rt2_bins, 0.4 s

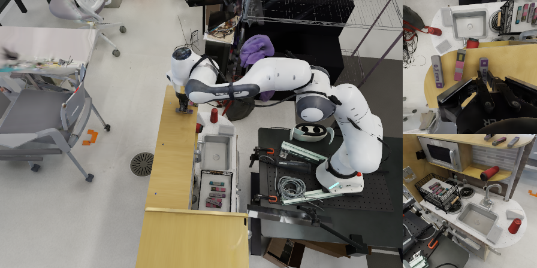R 738 -133 446, 1 0 -100, 1 100 0, 18. Camera 572 594 1469, 6 -51 -86, -99 -12 0

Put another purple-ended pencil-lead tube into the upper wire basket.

0 68 166 140 128 128 125 254
